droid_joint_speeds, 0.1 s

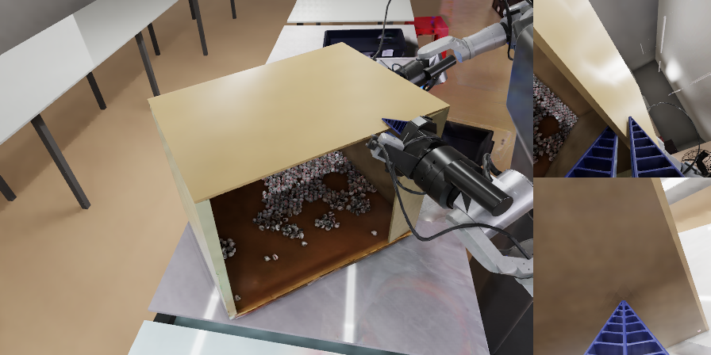R joints 19 -72 1 -111 14 -22 14, 404 -296 216, 80 55 -23, 38 -77 -51, 0. L joints -4 41 10 -141 91 43 58, 358 71 405, 57 -82 0, -41 -28 87, 15. Camera 425 753 848, 21 -72 -66, -97 -21 -8

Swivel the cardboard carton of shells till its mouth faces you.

[-0.24, -0.10, 0.14, 0.16, -0.09, -0.03, 0.20, 1.00, -0.09, -0.02, -0.14, -0.05, -0.27, -0.04, -0.21, 1.00]
